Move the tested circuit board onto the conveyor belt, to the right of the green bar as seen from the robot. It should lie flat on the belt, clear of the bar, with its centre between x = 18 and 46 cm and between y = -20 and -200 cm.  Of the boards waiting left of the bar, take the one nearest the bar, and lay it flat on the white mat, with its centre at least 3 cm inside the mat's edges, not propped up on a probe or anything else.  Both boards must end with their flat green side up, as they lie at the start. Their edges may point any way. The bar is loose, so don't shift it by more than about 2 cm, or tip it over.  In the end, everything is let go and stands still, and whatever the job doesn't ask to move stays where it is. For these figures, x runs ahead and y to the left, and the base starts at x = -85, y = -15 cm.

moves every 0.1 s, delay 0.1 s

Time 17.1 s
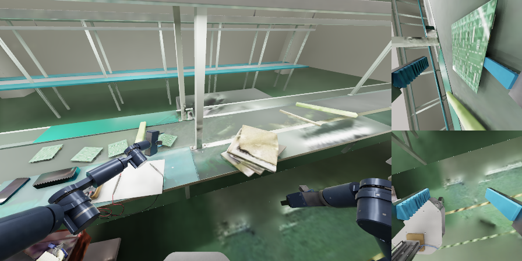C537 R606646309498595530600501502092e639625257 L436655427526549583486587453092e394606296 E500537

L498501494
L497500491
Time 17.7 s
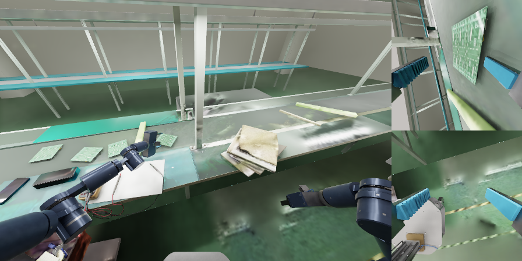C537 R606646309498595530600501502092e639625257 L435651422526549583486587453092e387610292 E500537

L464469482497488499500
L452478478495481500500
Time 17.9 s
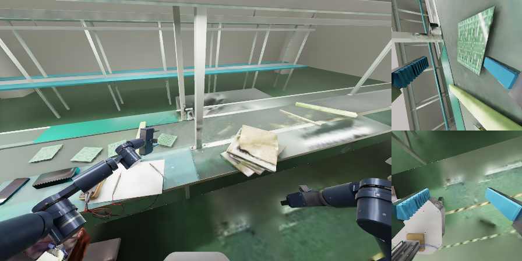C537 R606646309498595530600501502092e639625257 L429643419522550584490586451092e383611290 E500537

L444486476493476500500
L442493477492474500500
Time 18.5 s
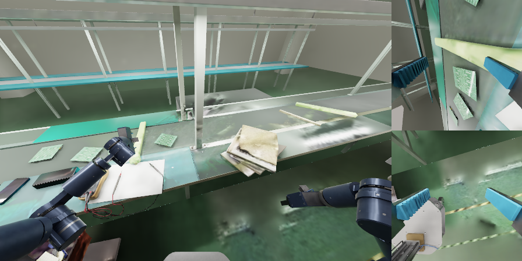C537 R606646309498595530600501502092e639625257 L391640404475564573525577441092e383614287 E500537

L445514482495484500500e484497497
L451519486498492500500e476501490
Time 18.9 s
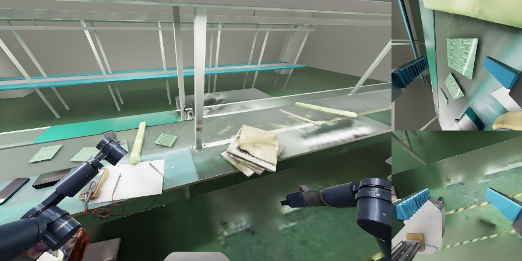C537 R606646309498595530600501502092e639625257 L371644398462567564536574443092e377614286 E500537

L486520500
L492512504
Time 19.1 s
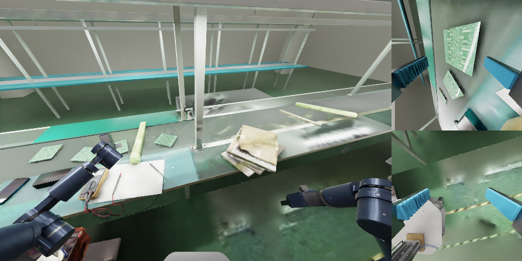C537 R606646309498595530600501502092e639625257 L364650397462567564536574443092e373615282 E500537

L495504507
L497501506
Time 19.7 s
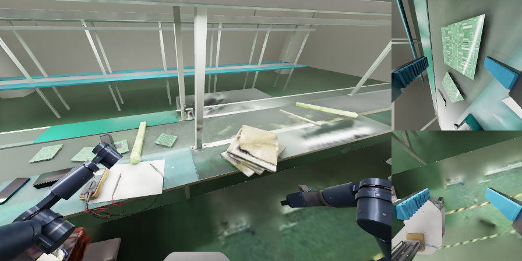C537 R606646309498595530600501502092e639625257 L361653399462567564535574443092e373614283 E500537

hold
hold
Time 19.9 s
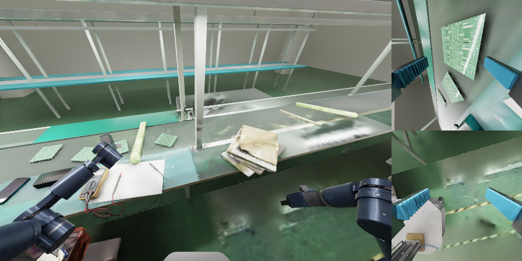C537 R606646309498595530600501502092e639625257 L361653400462567564535574443092e373614283 E500537

hold
L500506503
L500511506499502500500
L500510507
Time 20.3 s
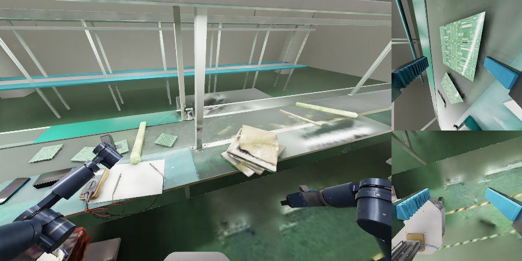C537 R606646309498595530600501502092e639625257 L361655401463567564535574442092e374614284 E500537

L499508506
L498505506
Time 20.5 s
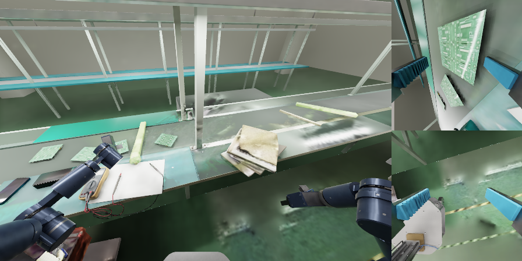C537 R606646309498595530600501502092e639625257 L361657402463568564535573442092e374613284 E500537

L497502506
L497500506
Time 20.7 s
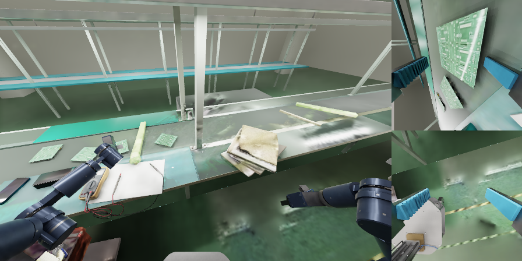C537 R606646309498595530600501502092e639625257 L360658403463568564535573442092e374613285 E500537

L497499506
L498499505
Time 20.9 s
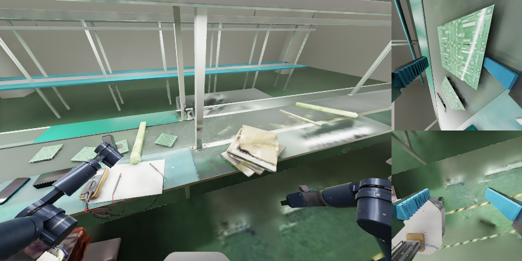C537 R606646309498595530600501502092e639625257 L359658404463568564534574442092e374612286 E500537

L498500503
hold
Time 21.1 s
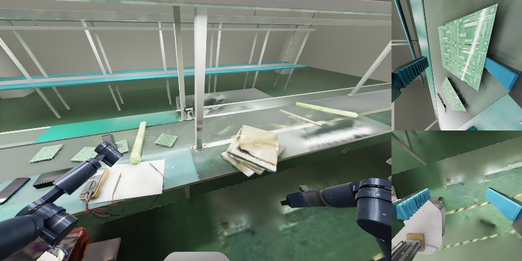C537 R606646309498595530600501502092e639625257 L359658405463568564535574442092e375611287 E500537

hold
hold
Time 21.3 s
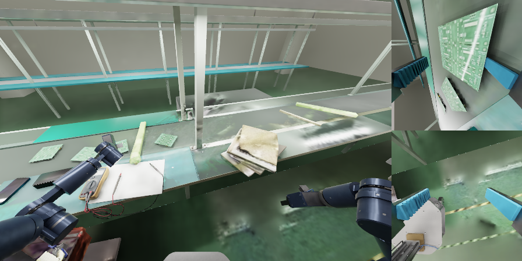C537 R606646309498595530600501502092e639625257 L359658405463568564535574442092e375611287 E500537

hold
L500494501505500502500
L500489502510500505500
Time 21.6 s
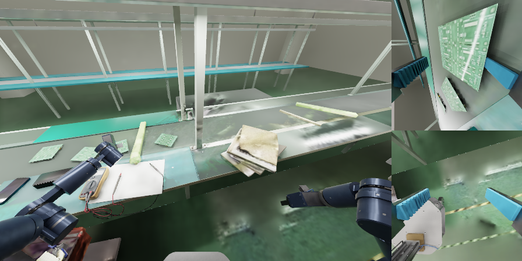C537 R606646309498595530600501502092e639625257 L359658405463568564535574442092e375611287 E500537

L499489500511500507493
L500488499511500507493
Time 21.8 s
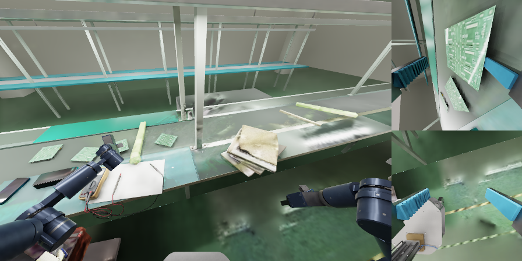C537 R606646309498595530600501502092e639625257 L359654406460559570531580450089e375615284 E500537

L500492499507501504475
L500496499503501502477
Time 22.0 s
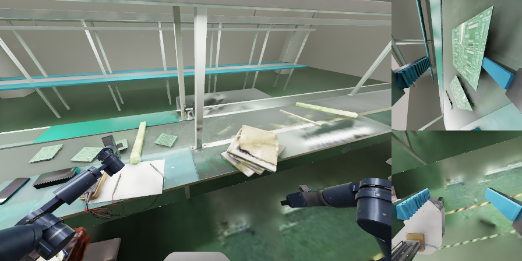C537 R606646309498595530600501502092e639625257 L359652406458552574528585456077e374617281 E500537

L500497500501500501472
L499497501500500501476
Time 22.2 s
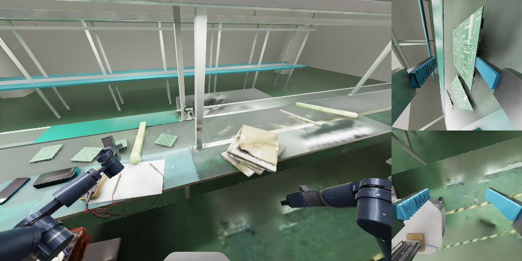C537 R606646309498595530600501502092e639625257 L359652406458551575527586457064e374618280 E500537

L499497501500500500471
L499498502500500500476
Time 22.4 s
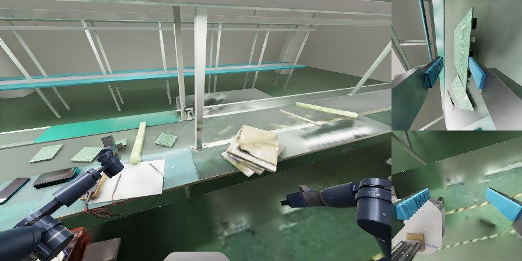C537 R606646309498595530600501502092e639625257 L359651406458550575526586457042e374618280 E500537

L497499505500500500484
L496498508500500500489
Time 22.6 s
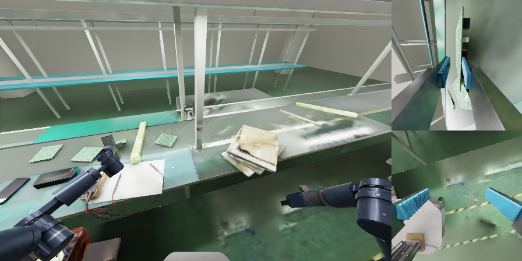C537 R606646309498595530600501502092e639625257 L359650407457550575526587457015e374617281 E500537

L497499506500500500489
L498500504501500500491
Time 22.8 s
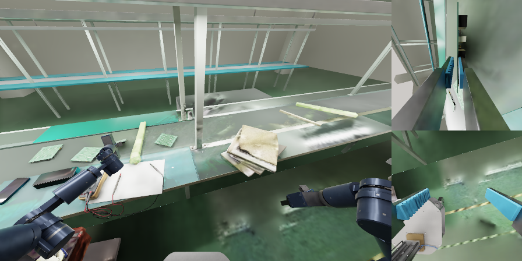C537 R606646309498595530600501502092e639625257 L357650408457550575526587457005e374616282 E500537

L499499502
L499497501
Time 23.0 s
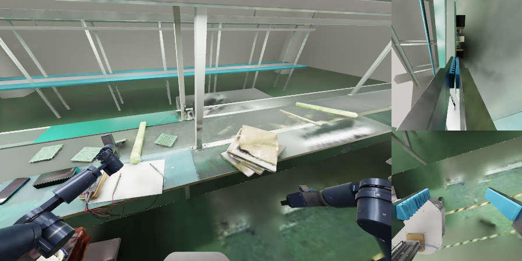C537 R606646309498595530600501502092e639625257 L357650409457550575526587457002e374616282 E500537

L499488501
L500479501
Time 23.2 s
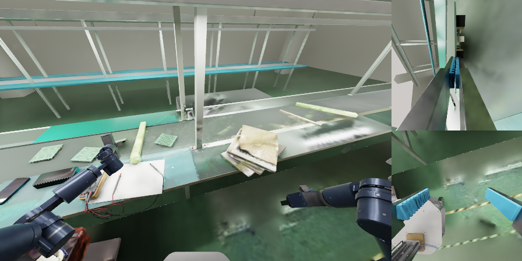C537 R606646309498595530600501502092e639625257 L357649409458550576526587457002e374616282 E500537

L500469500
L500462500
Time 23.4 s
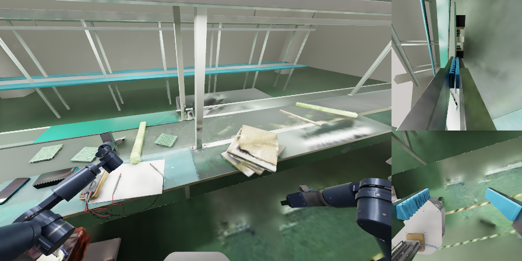C537 R606646309498595530600501502092e639625257 L358646409458550576526587457002e373615283 E500537

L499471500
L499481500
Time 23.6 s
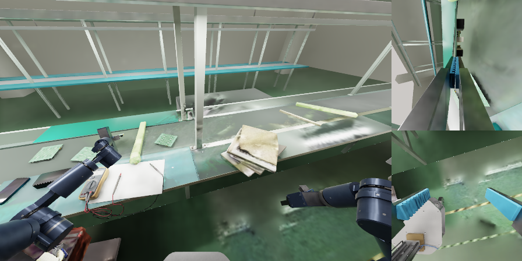C537 R606646309498595530600501502092e639625257 L357635410457549576526587458001e372612284 E500537

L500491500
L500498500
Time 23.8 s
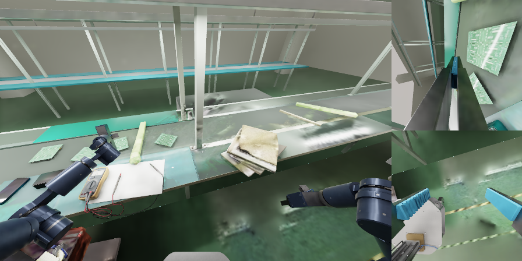C537 R606646309498595530600501502092e639625257 L357633409457550576526587458000e372611285 E500537

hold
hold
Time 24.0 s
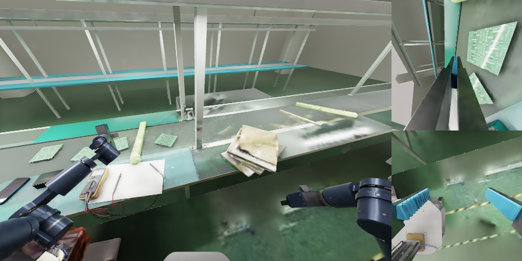C537 R606646309498595530600501502092e639625257 L357632409457550576526587458000e371611285 E500537

L503507494497500499523
L507514489495500498523
L507532490490499494532
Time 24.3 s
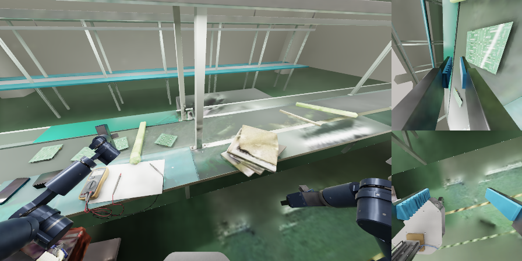C537 R606646309498595530600501502092e639625257 L358633408458552574527586456018e372611285 E500537

L505549492485499492523
L502540499490500494528
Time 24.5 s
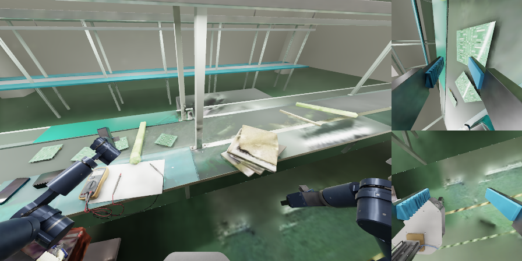C537 R606646309498595530600501502092e639625257 L359643406460561569531579448043e373611286 E500537

L498527506495500496523
L496514508497500498528
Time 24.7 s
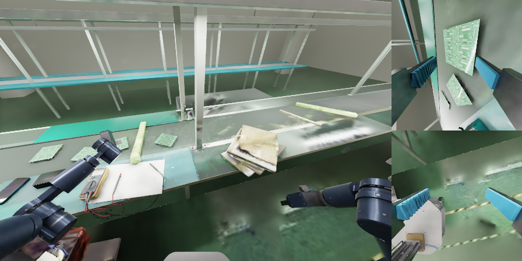C537 R606646309498595530600501502092e639625257 L359651406463567564534574443066e374610288 E500537

L496502509499500500523
L497499507500500500505
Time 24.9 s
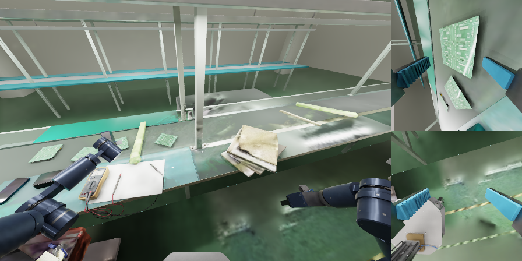C537 R606646309498595530600501502092e639625257 L358653407463568563535573442089e375608289 E500537

L498499505
L498500503
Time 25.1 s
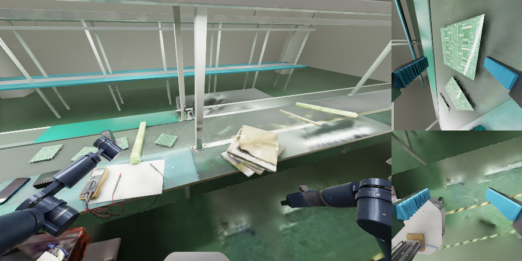C537 R606646309498595530600501502092e639625257 L357653409463568563535573442092e375607290 E500537

L500500502
hold
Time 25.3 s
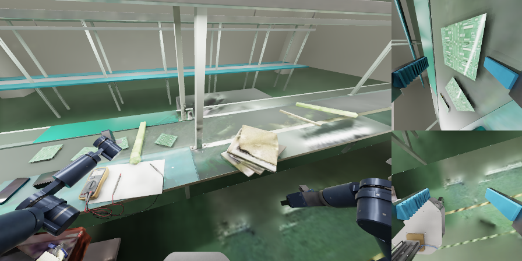C537 R606646309498595530600501502092e639625257 L357653409463568563535573442092e375606291 E500537

hold
hold
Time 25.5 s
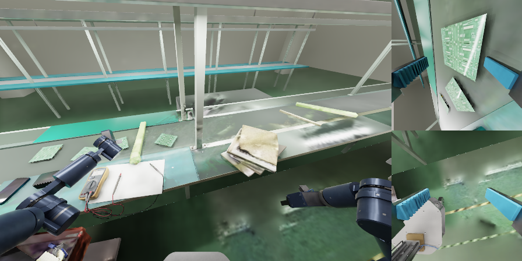C537 R606646309498595530600501502092e639625257 L357653409463568563535573442092e375606291 E500537

hold
L500506503
L499512505501500500500
L499511505
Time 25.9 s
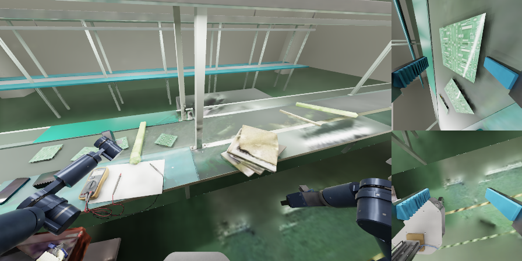C537 R606646309498595530600501502092e639625257 L357655410464568563535573442092e376606291 E500537

L499510504
L499505505
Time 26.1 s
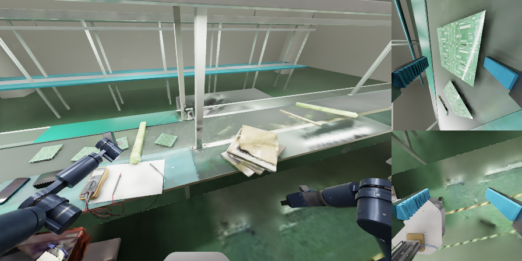C537 R606646309498595530600501502092e639625257 L357657411464568564535573442092e377606291 E500537

L498501506
L497500507
